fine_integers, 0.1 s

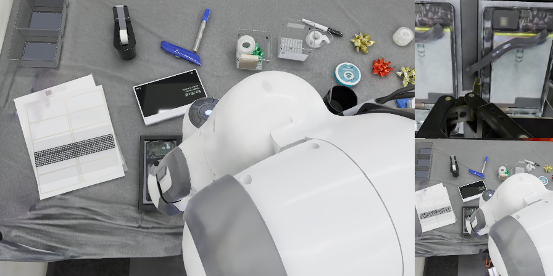R 397 143 26, 0 0 -100, -3 100 0, 76. Camera 154 182 899, 35 -7 -93, -1 -100 7
39739,14280,2567,483,-31375,46,7585

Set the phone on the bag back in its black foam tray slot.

39737,14304,2565,497,-31371,51,4137
